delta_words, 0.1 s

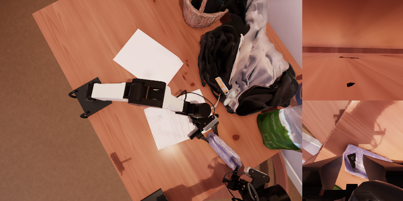R 355 810 -221, 5 98 17, -92 -2 40, 37. L 290 893 -61, 60 31 -74, 78 2 63, 49. Camera 913, 0 99 13, 100 0 0

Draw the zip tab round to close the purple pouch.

R right 1 up 2 away 1 tipaway 10 ccw 2 tipright 5 open 1 L close 6
